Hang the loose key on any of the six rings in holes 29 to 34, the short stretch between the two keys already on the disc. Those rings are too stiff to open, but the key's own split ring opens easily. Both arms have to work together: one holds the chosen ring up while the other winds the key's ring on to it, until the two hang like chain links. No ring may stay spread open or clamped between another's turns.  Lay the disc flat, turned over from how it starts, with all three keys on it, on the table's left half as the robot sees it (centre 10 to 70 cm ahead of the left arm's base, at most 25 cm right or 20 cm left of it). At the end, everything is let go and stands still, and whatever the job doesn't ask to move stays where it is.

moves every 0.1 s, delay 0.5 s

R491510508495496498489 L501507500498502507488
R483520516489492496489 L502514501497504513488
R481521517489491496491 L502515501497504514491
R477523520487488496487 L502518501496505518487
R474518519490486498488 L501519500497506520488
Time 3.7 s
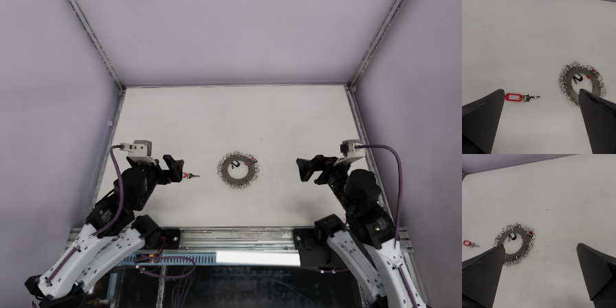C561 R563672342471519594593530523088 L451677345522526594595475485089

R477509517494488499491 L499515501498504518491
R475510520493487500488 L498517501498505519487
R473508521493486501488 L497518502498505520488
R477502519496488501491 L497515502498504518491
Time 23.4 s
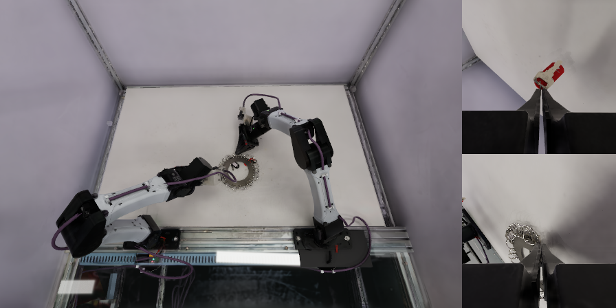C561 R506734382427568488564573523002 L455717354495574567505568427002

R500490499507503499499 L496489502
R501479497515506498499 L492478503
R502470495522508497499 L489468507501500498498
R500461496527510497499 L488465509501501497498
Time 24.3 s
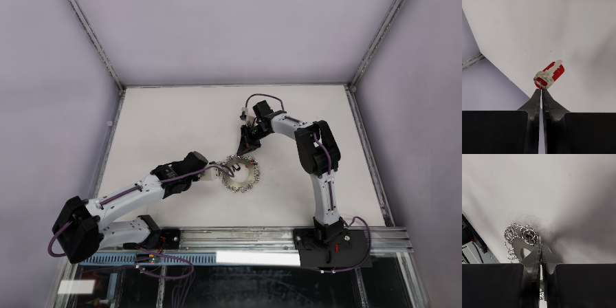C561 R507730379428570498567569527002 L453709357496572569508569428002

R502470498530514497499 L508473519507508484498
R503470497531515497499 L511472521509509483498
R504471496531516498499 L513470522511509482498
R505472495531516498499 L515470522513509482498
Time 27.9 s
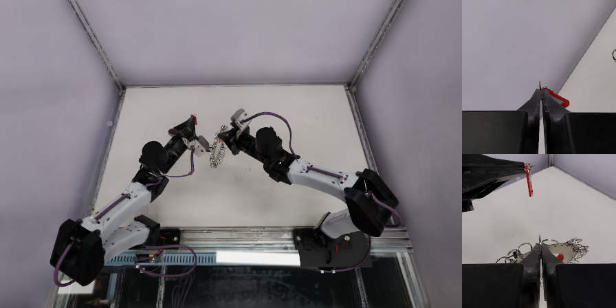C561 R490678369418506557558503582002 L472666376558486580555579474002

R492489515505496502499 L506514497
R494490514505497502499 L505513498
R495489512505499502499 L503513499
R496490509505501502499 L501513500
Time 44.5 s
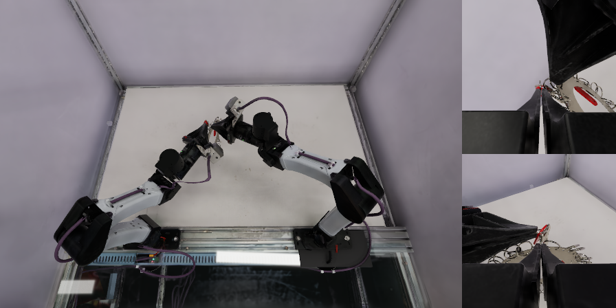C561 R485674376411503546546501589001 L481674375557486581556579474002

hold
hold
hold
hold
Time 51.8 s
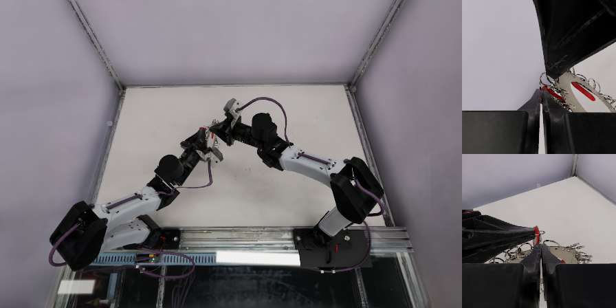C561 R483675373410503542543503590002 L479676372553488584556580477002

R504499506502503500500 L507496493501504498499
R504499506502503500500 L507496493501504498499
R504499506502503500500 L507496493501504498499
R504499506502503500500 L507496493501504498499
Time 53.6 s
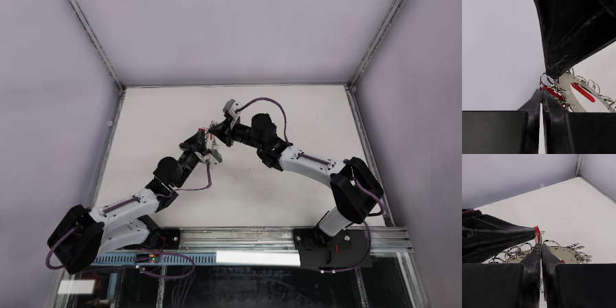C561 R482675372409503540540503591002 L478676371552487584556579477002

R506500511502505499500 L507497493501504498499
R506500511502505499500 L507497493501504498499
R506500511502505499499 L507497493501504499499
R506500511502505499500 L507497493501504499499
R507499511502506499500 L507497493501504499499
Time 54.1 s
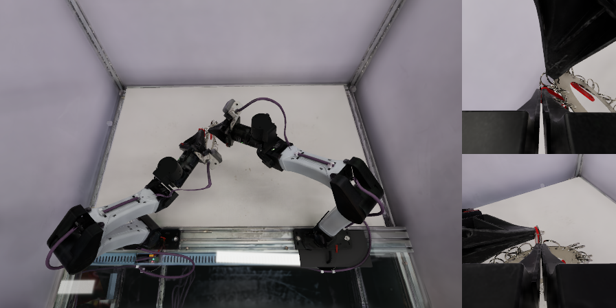C561 R482675372409503540540503591002 L478676370552487584556579477002

R506500511502505499500 L507497493501504499499
R506500511502505499500 L507497493501504499499
R507500511502505499500 L507497493501504498499
R506500511502505499500 L507497492501504499499
R506500511502505499500 L506497491501504499499
R506500511502505499500 L506497490501504499499
R506500511502506499500 L505497489501504498499
R507499512502506499500 L506497490501504498499
R507500512502506499500 L506497491501503498499
R508500513502507499500 L507497492501503499499
R508500513502507499500 L507497492501504499499
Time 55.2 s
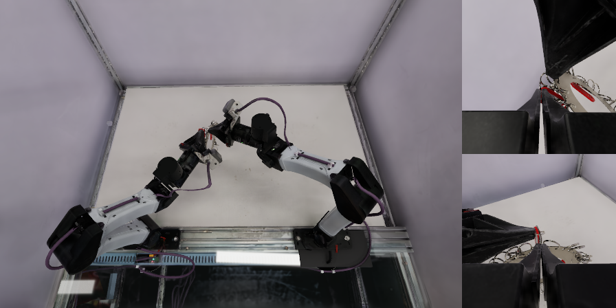C561 R482675372408503540540503592002 L478676370552487584556579477002

R508500514502507499499 L507497492501504499499
R508500514502507499500 L507497492501504499499
R508500514502507499499 L507497492501504499499
R508500514502507499500 L507497492501504499499
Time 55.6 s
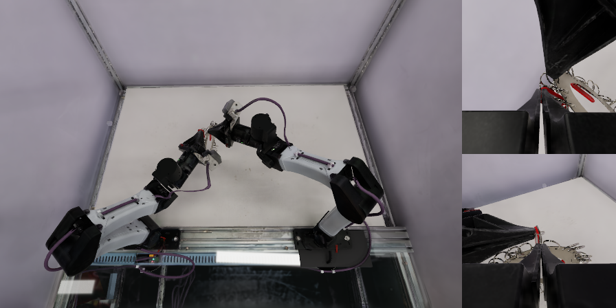C561 R482675371408503539539503592002 L478676370552487584556579477002

R508500514502507499499 L507497492501504499499
R508500514502507499499 L507497492501504499499
R508500514502507499500 L507497492501504499499
R508500514502507499499 L507497493501504498499
R508500514502507499500 L507497493501504498499
R508500514502507499499 L508498491501504499499
R508500514502507499500 L508500490501504499499
R508500514502507499500 L508499490501504498499
R508500514502507499500 L508499491501504498499
R509499515502508500500 L508499491501505499499
R509499515502508500499 L508499492501505499499
R509499515502508500500 L508499492501505499499
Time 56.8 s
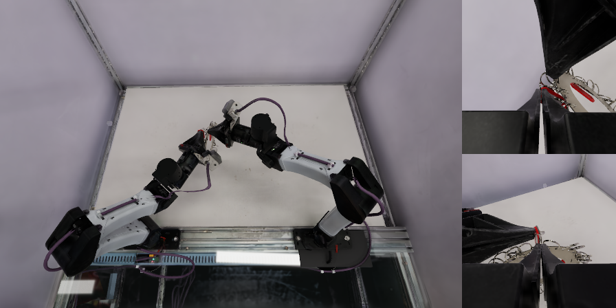C561 R482675371408503539539503592002 L478676369552487585556579477002

R509499515502508500499 L508499492501505499499
R509499515502508500499 L508499492501505499499
R509499515502508500500 L508499492501505499499
R509499515502508500499 L508499492501505499499
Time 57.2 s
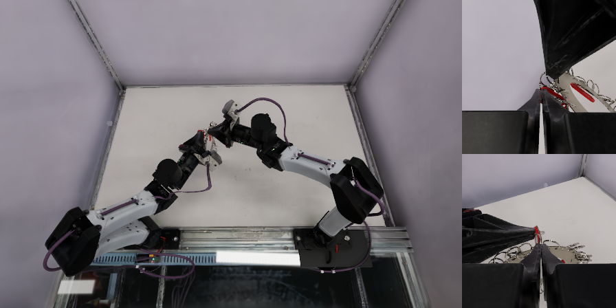C561 R482675371408503538538503592002 L477676369551487585556579478002

R509499515502508500499 L508499492501505499499
R509499515502508500499 L508499492501505499499
R509499515502508500500 L508499492501505499499
R509499515502508499499 L508499492501505499499
R509499515502508499499 L508498492501505499499
R509499515502508499499 L507497493501505499499
R509499515502508499499 L506495493501505499499
R509499515502508499500 L505494493501505499499
R509499515502508499499 L506494493501505499499
R509499516502508499500 L506495494501505498499
R510499516502508499500 L507495494501505498499
R510499517502508499500 L507495494501505498499
R510499517502508499500 L507495494501505498499
R510499516502508499499 L507494495501505498499
R510499517502508499499 L507494495501505498499
R510499517502508499499 L507494495501505498499
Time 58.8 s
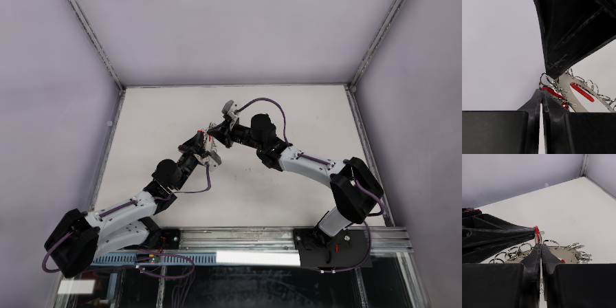C561 R482675370407503538538504592002 L477676369552488585556580477002

R510499517502508499500 L507495494501505498499
R510499516502508499499 L507495494501505498499
R510499517502508499499 L507494495501505498499
R510499517502508499500 L507495495501505498499
R510499517502508499499 L507495494501505498499
R510499516502508499499 L507493493501505498499
R510499516502508499499 L507493492501505498499
R510499517502508499499 L507493492501504498499
R510499517502509499499 L507493492501504498499
R510499517503509499499 L507493493501504498499
R510499518503509499499 L508493493501504498499
R510499518503509499499 L508493493501504498499
R510499518503509499499 L508493493501504498499
R510499518503509499499 L508493493501504498499
R510499518503509499500 L508493493501504498499
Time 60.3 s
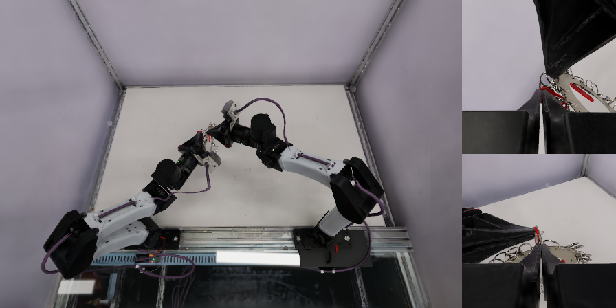C561 R481675370407503537537504593002 L477676368552488585556580477002

R510499518503509499499 L508493494501504498499
R510499518503509499499 L508493494501504498499
R511499518503509499499 L508493494502504498499
R511499518503509499499 L508493494501504498499
R510499518503509499499 L508493494502504498499
R510499518503509499499 L507493491501504498499
R510499518503509499499 L506492488501504498499
R510499518503509499499 L506493489501504498499
R511499519503510499499 L506493490502504498499
R512499521503510499499 L507493492502505497499
R512500521502511499499 L508493492502505497499
R512500521503511499499 L508493492502505497499
R512499521503511499499 L508493492502505497499
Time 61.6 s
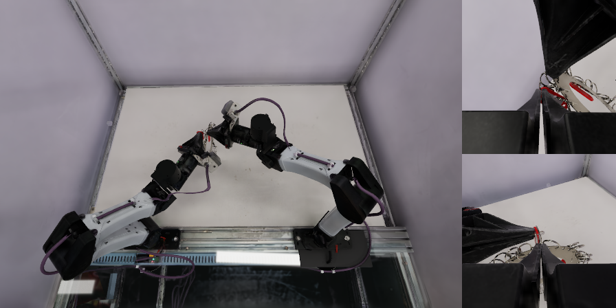C561 R481675369407503536536504593002 L477676368552489585556580477002

R512499521503511499499 L508493492502504497499
R512499521503511499499 L508493492502505497499
R512499521503511499499 L508493492502505497499
R512500521503511499499 L508493492502505497499
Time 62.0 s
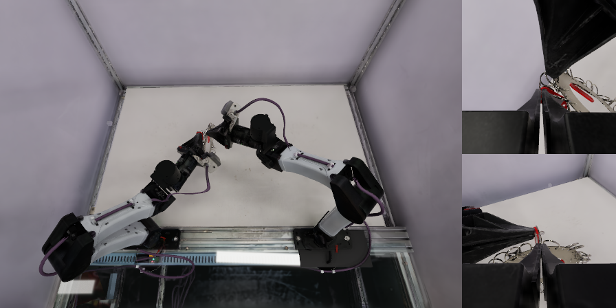C561 R481675369407503536536504593002 L477676367552489585555580477002

R512500521502511499499 L508493492502505497499
R512500521503511499499 L508493492502505497499
R512500521503511499499 L508493492502505497499
R512500521503511499499 L508493492502505497499
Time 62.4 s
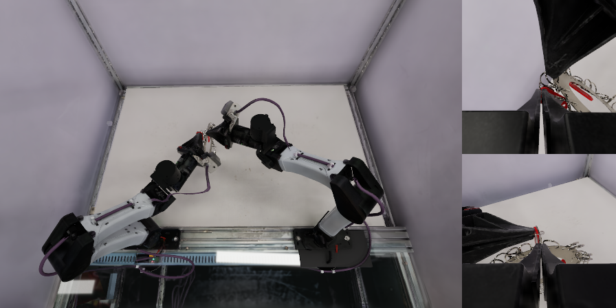C561 R481675369407503536536504593002 L477676367552489585556580477002

R512500521503511499499 L508493492502505497499
R512499521503511499499 L508493492502505497499
R512500521503511499499 L508493492502505497499
R512500521503511499499 L508493492502505497499
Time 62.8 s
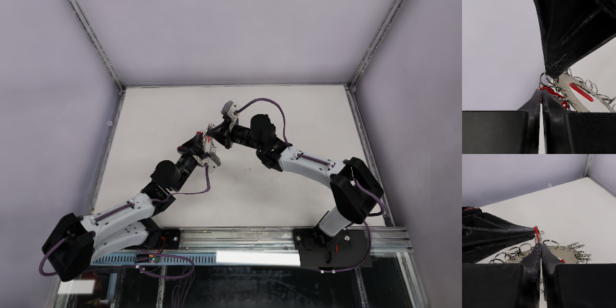C561 R481675369407503536536504593002 L477676367552489585556580477002

R512500521503511499499 L508493492502505497499
R512499521503511499499 L508493492502505497499
R512500521502511499499 L508493492500505491499
R512499521503511499499 L508493492497504485499
R512499521503511499499 L508493492495504479499
R512499521503511499499 L508493492493504475499
R512499522503511499499 L508493493492504473499
R512500522503511499499 L508493493492504471499
R512500522503511499499 L508492494494504476499
R512499521503511499499 L508492494496504481499
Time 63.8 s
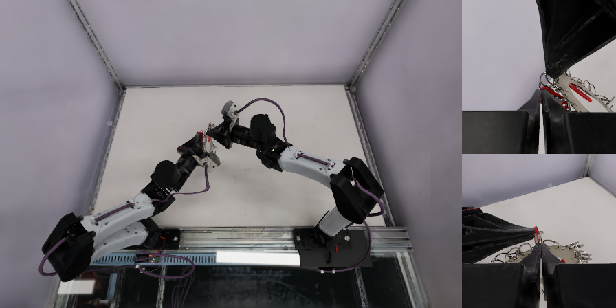C561 R481675369407503536536504593002 L477676367551488585558577476002

R512499521503511499499 L508491495498504486499
R512500521503511499499 L508491495500504489499
R512500521503511499499 L508491495500504490499
R512500521503511499499 L508491495501504491499
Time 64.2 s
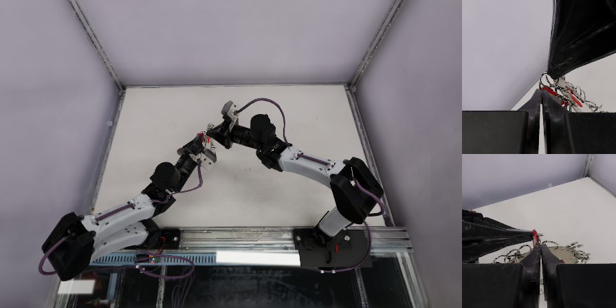C561 R481675369407503536536504593002 L477676367548486586571565471002

R512500521503510499499 L508490494501504491499
R512500521503510499499 L508490494501504491499
R512499521503510499499 L508490495501504492499
R512500521503510499499 L508490495501504492499
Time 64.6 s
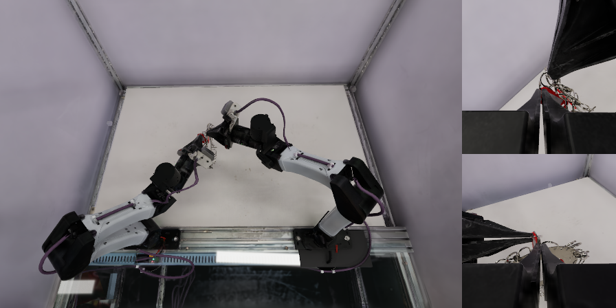C561 R481675369407503536536504593002 L477676366547485587575559470002

R512500521503510499499 L508490494501504492499
R512499521503510499499 L508490494501504492499
R512499521503510499499 L508490495501504492499
R512499521503510499499 L508491498503504497499
R512500521503510499499 L509492502505504501499
R512500521503510499499 L510492506507505506499
R511499520503510499499 L510492509508505510499
R510499519503510499499 L510493509509505512499
R509500517503509499499 L509493510508504513499
R508500515503507499499 L509493509507503511499
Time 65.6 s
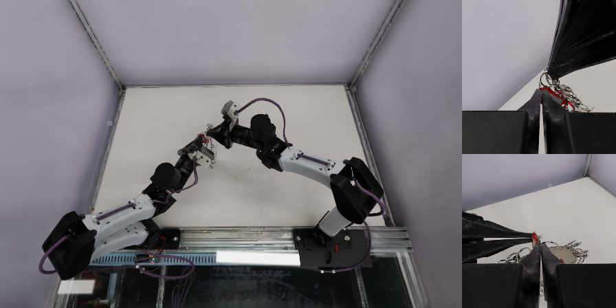C561 R481675369407503536536504593002 L477676367547485587575558470002

R507500513503506499499 L508493510507503512499
R506500511502505499499 L508494510507503512499
R505500509502504499499 L507494510506503511499
R504500507502503499499 L506494508505502508499
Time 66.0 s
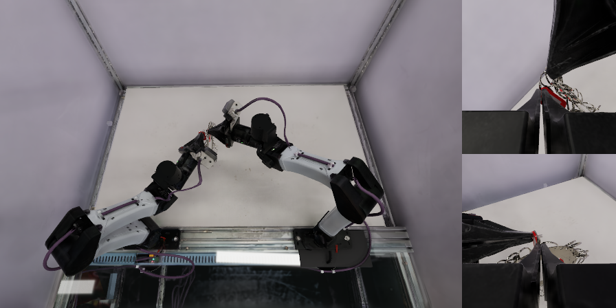C561 R482675371408503539539504592002 L478676369550484585570566472002

R503499505502502499499 L504494505503502505499
R502500504502502499499 L504494504502501503499
R502499504 L503494504
R502500504 L503494504
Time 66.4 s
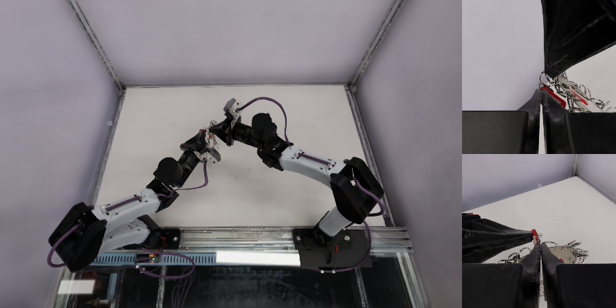C561 R483675373410503543543503590002 L479676371553486584561575474002

R502500504 L503494504
R502500504 L503494504
R502500504 L504494504
R502500504 L503494504
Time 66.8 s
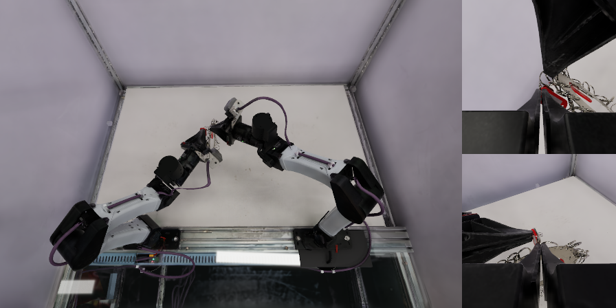C561 R484675374410503544544503590002 L479676372554486583557578476002

R502500504 L503494504
R502500504 L503494504
R502500504 L503494504
R502500504 L503494504
R504495501502498499499 L505491500505503500499
R506491499502495499499 L507487496509505500499
R507487497502492499499 L508483492513507500499
R508484494502489499499 L509479488516509499499
R508481493502488499499 L509477484518510499499
R508479493502488499499 L510475483519511499499
R508478494502489499499 L510474482519512500499
R509478495502489499499 L511475482519512501499
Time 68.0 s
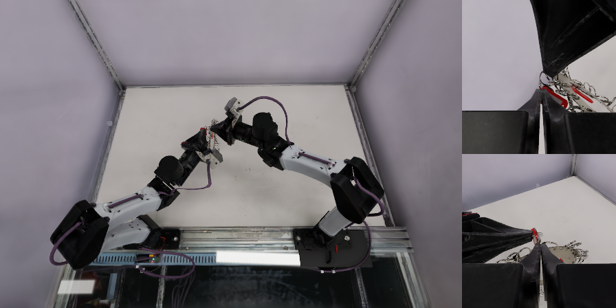C561 R484674374409503542542503591002 L480676372555486582556580477002

R507483498502493499499 L510480484515511501499
R506489500501496499499 L509485487512509501499
R505494503 L508490490508507500499
R504496504 L507493492506506500499
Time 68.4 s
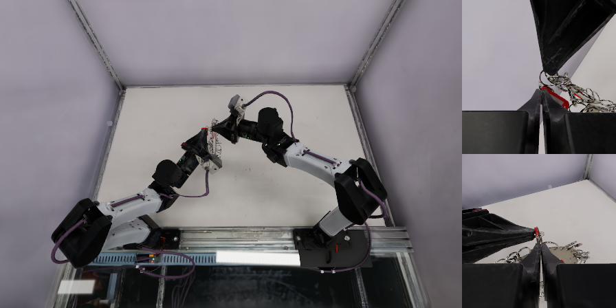C561 R486671371405502531531503595002 L481673369559477577554582483002

R503496505 L506493493505506500499
R503496505 L506493493505505500499
R503496505 L506493493505505500499
R503496505 L506493493505505500499
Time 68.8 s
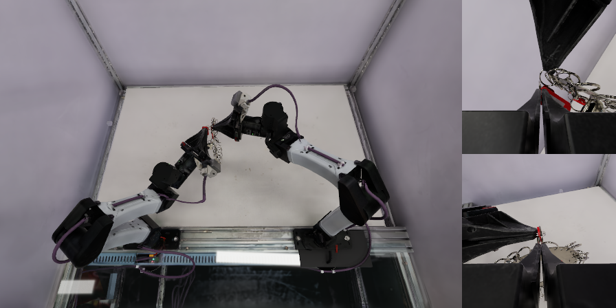C561 R487667369403501523523503597002 L482669367563470571553584488002

R503496505 L506493493505505500499
R503496506 L504494495504504499499
R503496505 L504495495503504499499
R503496506500502498499 L503495495503503499499
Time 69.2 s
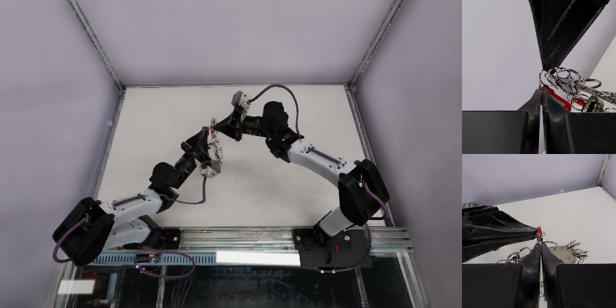C561 R487667369402501522522503598002 L482669367564469571553584489002

R503496506501502498499 L503495495503503499499
R503496506501502498499 L503495495503503499499
R503496506 L503495495503503499499
R503496505 L503495495503503499499
